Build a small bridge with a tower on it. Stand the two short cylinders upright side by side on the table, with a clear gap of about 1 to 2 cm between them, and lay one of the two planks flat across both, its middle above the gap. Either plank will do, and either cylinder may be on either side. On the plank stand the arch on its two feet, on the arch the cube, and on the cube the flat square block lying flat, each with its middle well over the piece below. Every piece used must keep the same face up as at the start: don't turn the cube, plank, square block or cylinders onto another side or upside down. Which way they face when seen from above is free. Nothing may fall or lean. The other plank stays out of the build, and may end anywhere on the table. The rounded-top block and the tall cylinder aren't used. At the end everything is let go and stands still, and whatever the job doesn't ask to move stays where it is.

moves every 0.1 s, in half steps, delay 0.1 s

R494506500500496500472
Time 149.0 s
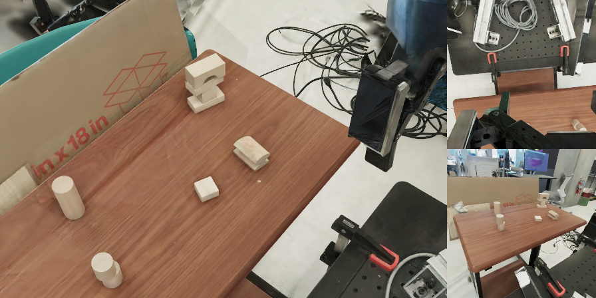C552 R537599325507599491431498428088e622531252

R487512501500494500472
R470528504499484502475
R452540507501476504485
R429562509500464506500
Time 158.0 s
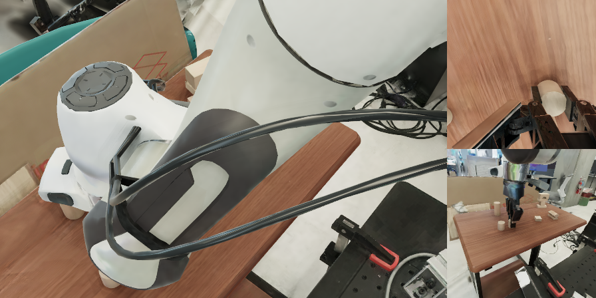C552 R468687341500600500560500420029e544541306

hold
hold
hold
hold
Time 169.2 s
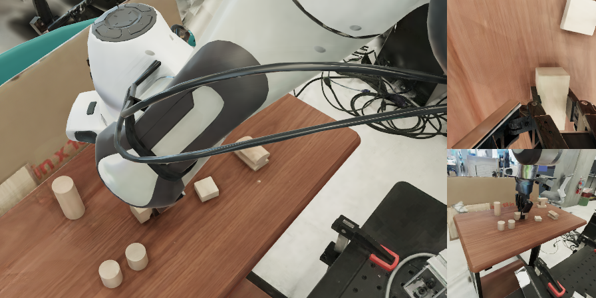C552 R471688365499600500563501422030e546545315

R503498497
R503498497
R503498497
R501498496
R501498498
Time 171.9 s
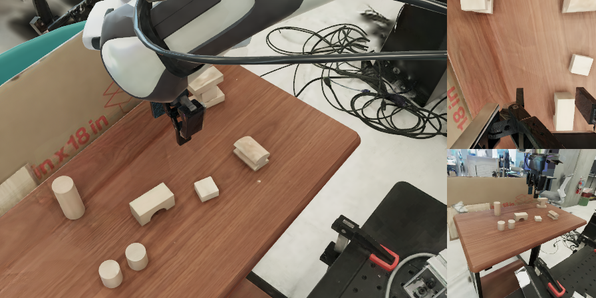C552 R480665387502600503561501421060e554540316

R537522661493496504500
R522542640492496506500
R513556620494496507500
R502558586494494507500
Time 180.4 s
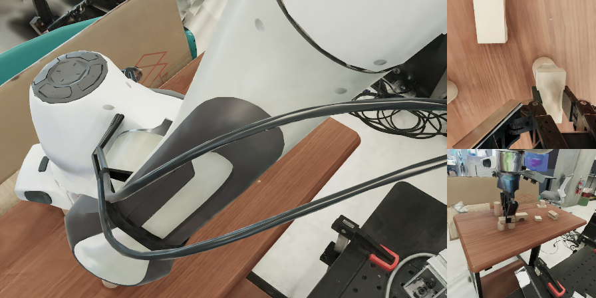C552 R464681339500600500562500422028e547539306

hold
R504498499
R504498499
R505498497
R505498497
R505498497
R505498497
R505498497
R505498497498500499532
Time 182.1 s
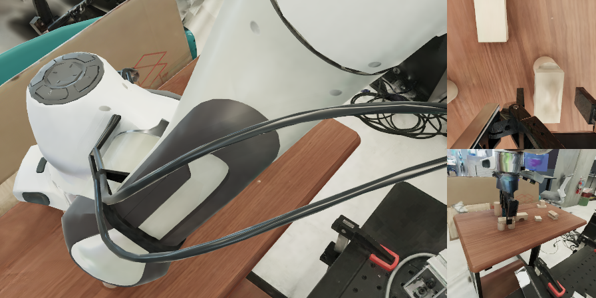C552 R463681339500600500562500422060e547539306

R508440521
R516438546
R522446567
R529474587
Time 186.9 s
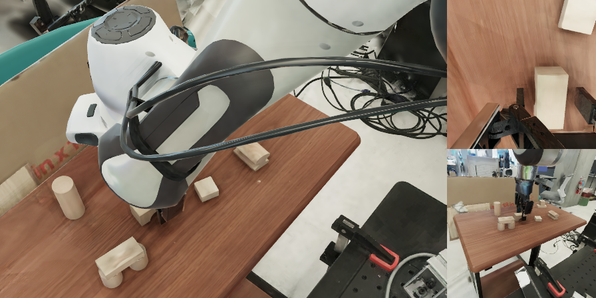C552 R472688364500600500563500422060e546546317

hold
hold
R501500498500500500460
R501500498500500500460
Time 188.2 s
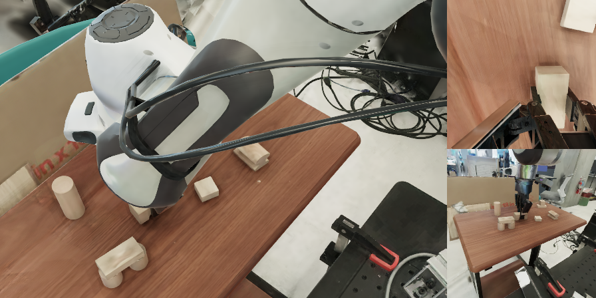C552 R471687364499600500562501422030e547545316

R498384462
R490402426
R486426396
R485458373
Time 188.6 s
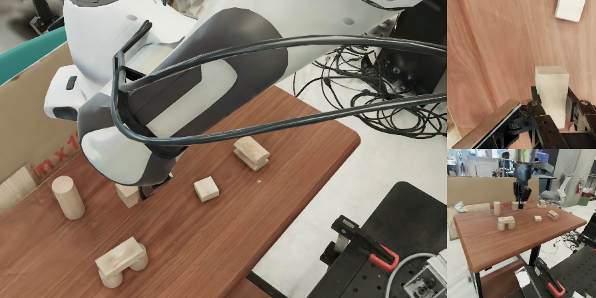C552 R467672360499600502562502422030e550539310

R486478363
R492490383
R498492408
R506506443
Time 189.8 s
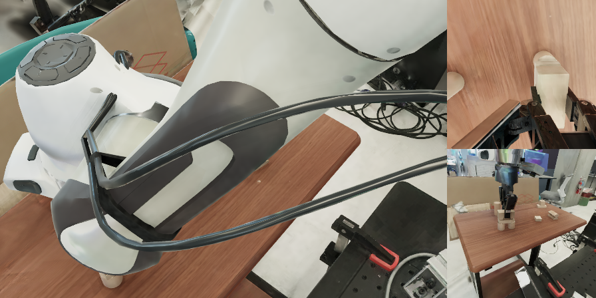C552 R463676338501600500562500422030e548538305

R506498500
R506498500
R506498500
R506498500
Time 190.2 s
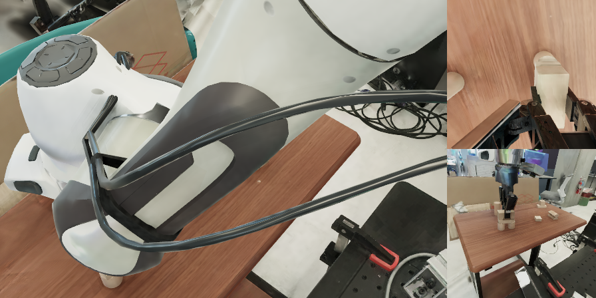C552 R463677339500600500562500422030e548538305

R504496499
R503494497
R501494496
R499494496
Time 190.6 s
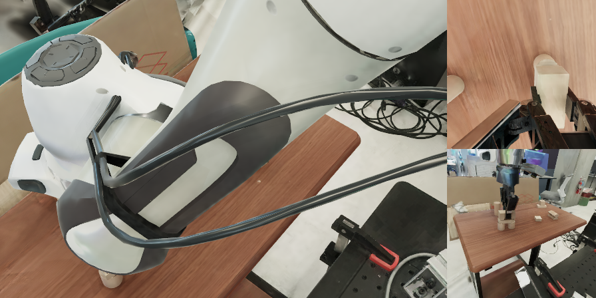C552 R463677339500600500562500422030e549537305

R501496496
hold
hold
hold
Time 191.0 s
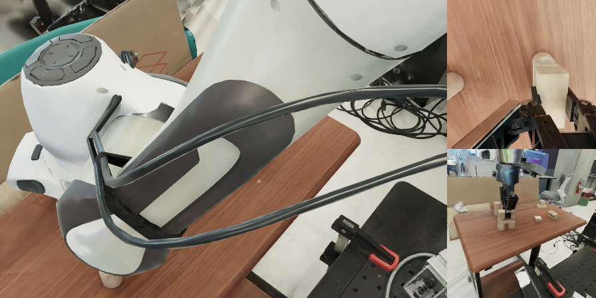C552 R463676338500600500562500422030e549537305

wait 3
R498502499
R498506499
R498506499500498500530
R498506501500498500530
R498506501500498500530
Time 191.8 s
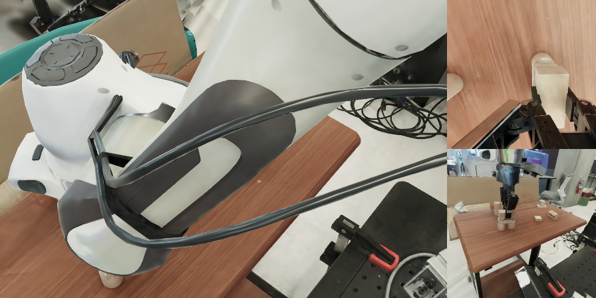C552 R464676338500600500562500422034e549537305

R498506501500498500522
R498508501500498500513
R498508501
R498498501
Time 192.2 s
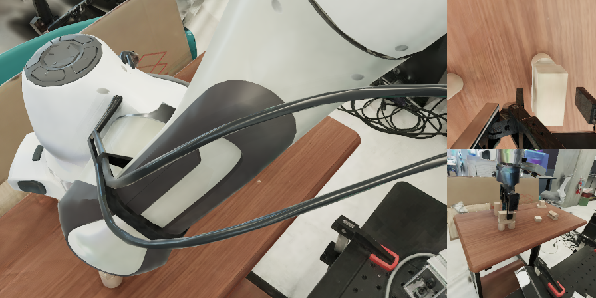C552 R464676338500600500563500422060e549537305

R498490501
R497466503
R498440506
R507428521
R513424535
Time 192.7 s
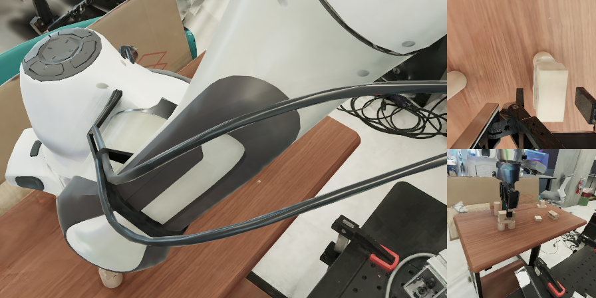C552 R463673339499600501563501422060e551536304

R524442561
R531462582
R539482609494498498500
R543492631494498498500
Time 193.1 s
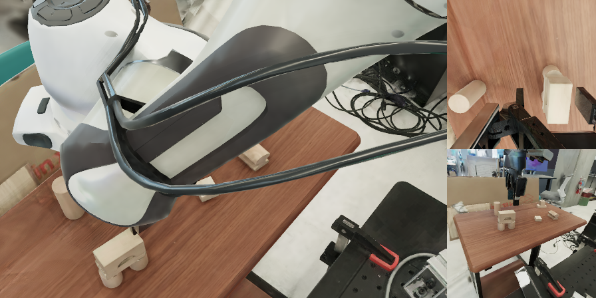C552 R467665349499600503563503423060e555533304

R545496646492498498500
R542500656492498498500
R537504659492498500500
R535508658494496500500
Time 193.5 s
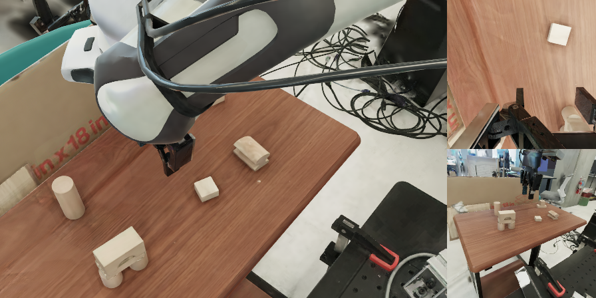C552 R477663371500600503564502423060e558535311

R534512658494496500500
R531518659494496500500
R527534651491496502500
R522550646491496502500
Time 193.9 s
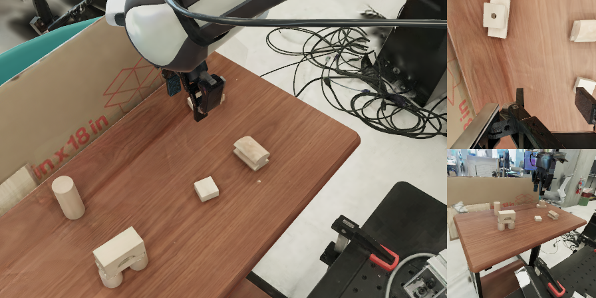C552 R485664396501600503565502424060e558540320

R514566625491496502500
R507576606493498502500
R497566576494498500500
R489550553494498500500
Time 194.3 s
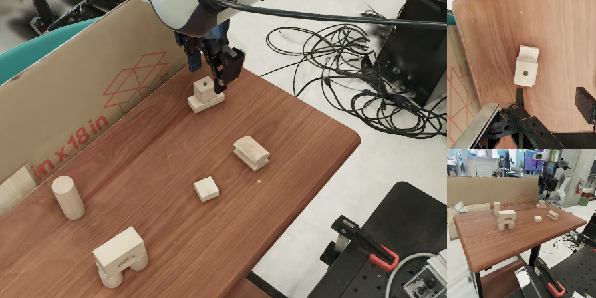C552 R492674416501600502566501425060e557550331

R483528530
R481512515
R483502508
R487500502
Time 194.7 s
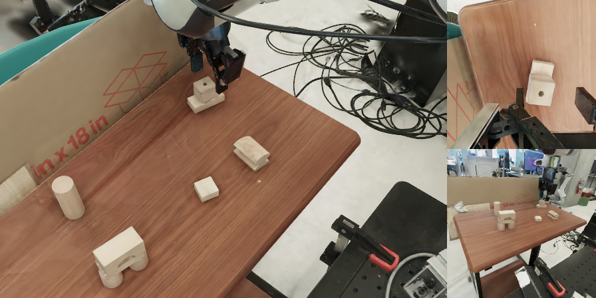C552 R492677419501600502566501425060e555555335

R487500501
R488502499
R492504500
R494504500
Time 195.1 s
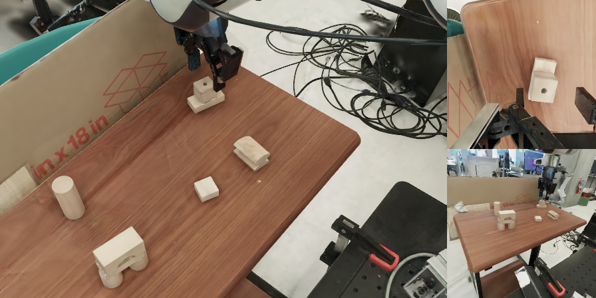C552 R490677419500600500566500425060e555556335

hold
hold
hold
R504498499
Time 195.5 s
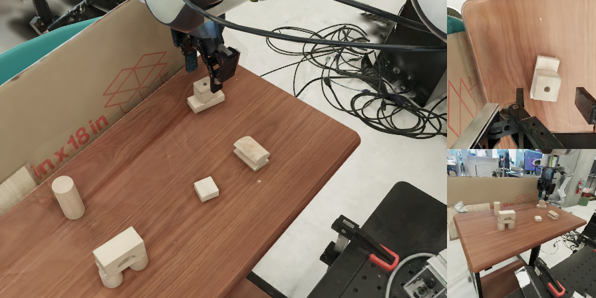C552 R489677419501600499567499425060e554557335

R504498499
hold
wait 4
R501512498499508502500
R501524498499518502500
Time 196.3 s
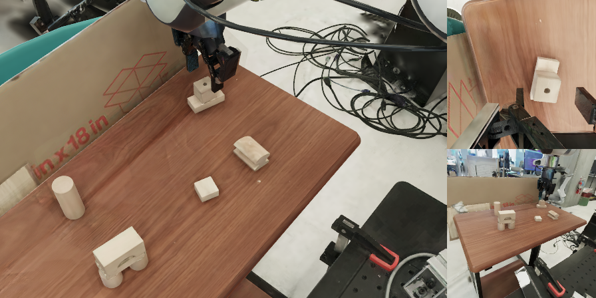C552 R490677420501600499566499425060e554557335

R502538499502520501500
R502550501502518501500
R498546501504512501500
R495536503504510501500
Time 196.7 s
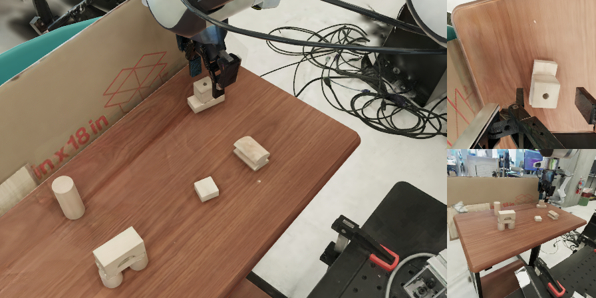C552 R491682419500600498561498421060e553558336

R494522505504508501500
R494512505504506501500
R492506506504506501500
R492504506504506501500
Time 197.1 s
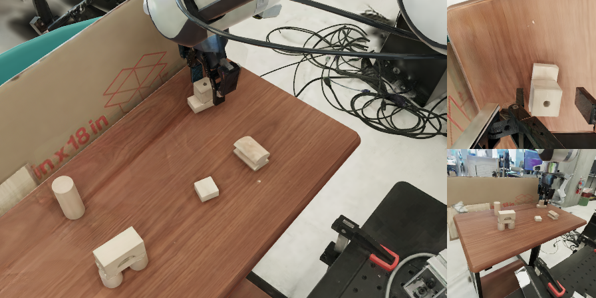C552 R491684419500600498561498420060e553560337

R492504506504504501500
R492506506504504501500
R494506505
R497506503
R499504504
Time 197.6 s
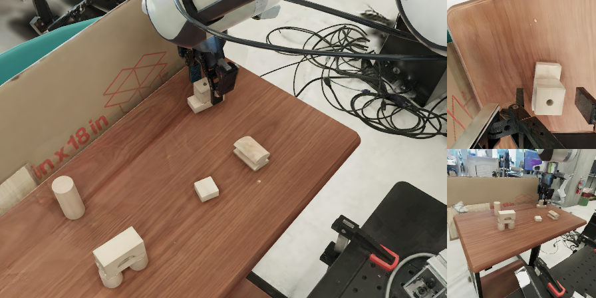C552 R490684419500600499559499420060e553560337

hold
hold
hold
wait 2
R500500500501500498460
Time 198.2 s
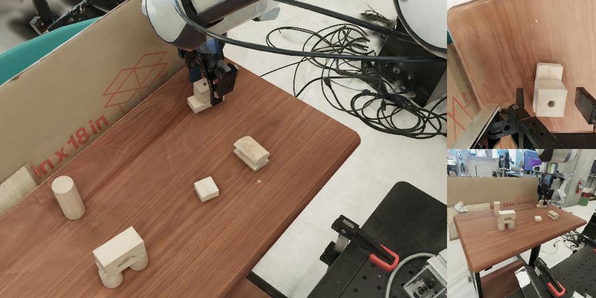C552 R490685419500600499559500419060e552560337

R500500500501500498460
R500500500501500498460
R502502501501500498460
R501502502501500498463
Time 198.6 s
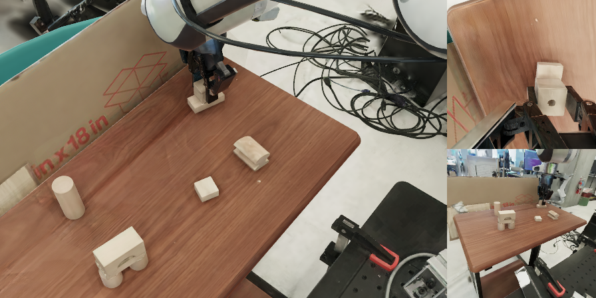C552 R490685419500600499559500419033e552560337

R502502501500500500471
R502490501500500500471
R502480501500500500471
R498450491
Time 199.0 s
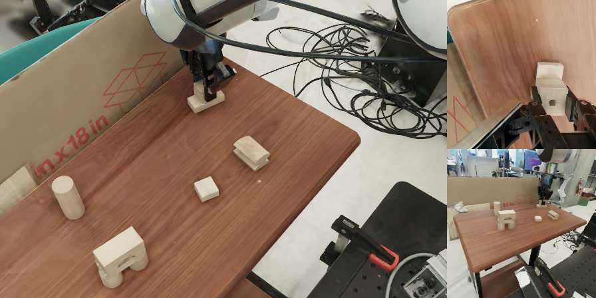C552 R490685420500600500559500419029e552560337

R498422479
R490398447
R485382416499498498490
R477400372
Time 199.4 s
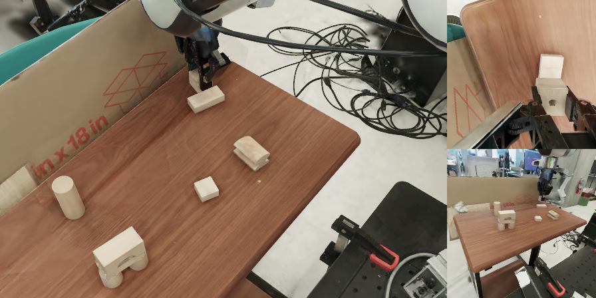C552 R487676419499600501558501419029e553556334

R472422338497496497490
R471454311497496497490
R473476299497496497490
R473486297498496499490
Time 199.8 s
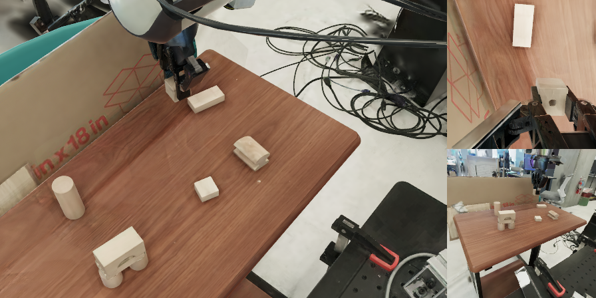C552 R478666396500600500560500420029e553545323

R473490299
R474490303502496501490
R475488307502496501490
R476486318
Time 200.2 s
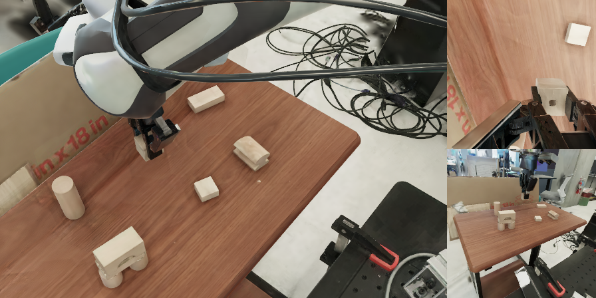C552 R470666371501600499561499421029e553539314

R479486329501496502490
R487486359
R492486383
R502488421
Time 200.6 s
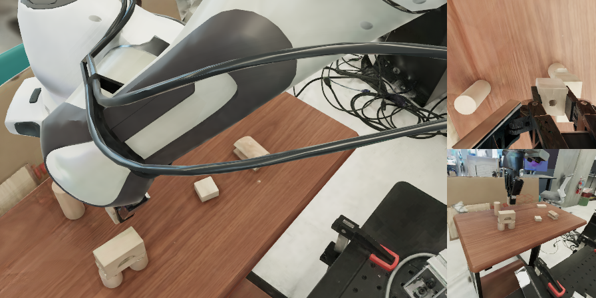C552 R463666347501600499562499422029e553535306

R509490448
R514498473
R517504484
R517512490
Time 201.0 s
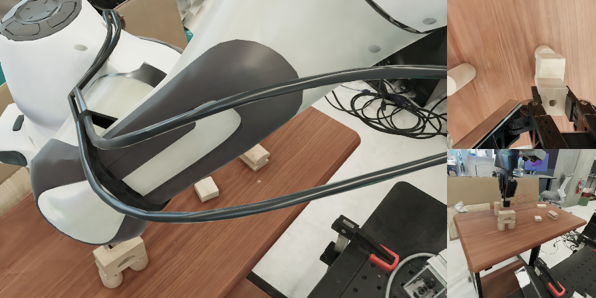C552 R461666339500600499562499422029e553534303

R515518490
R513516491
R512514493
R510510495
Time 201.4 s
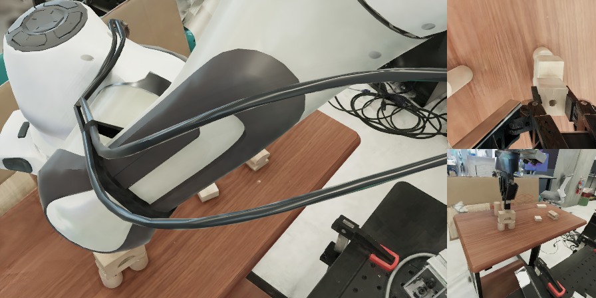C552 R462668339500600500562499422029e552534303

R510506495
R510502495
R510500495
R510500495
